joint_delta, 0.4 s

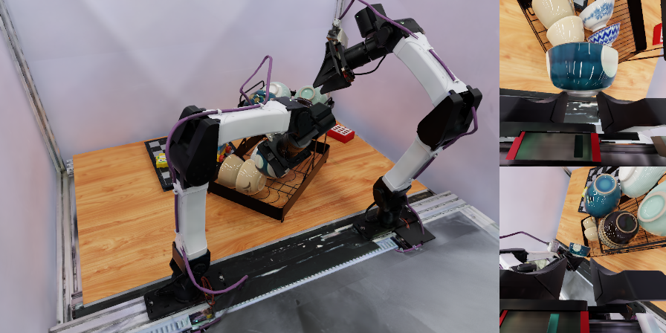R joints 3 69 97 -71 -41 15, 233 -175 378, 52 69 -51, 33 -71 -62, 49. L joints -79 96 88 -65 -40 -90, 151 -34 193, 67 -9 -74, 19 -94 28, 57. Camera -548 381 775, 74 -33 -58, -40 -92 0

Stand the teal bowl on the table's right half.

R574563570424478506499 L424347358713395737486
